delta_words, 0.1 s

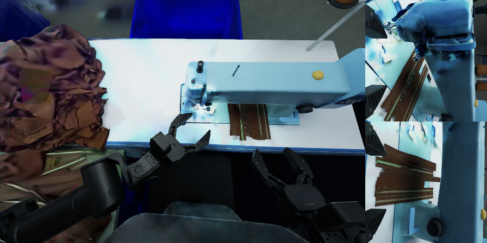R 270 446 11, -4 51 86, 100 0 5, 89. L 45 452 102, 66 38 65, 70 0 -71, 79. Camera 522, -4 97 23, 100 4 0

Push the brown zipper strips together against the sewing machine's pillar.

done
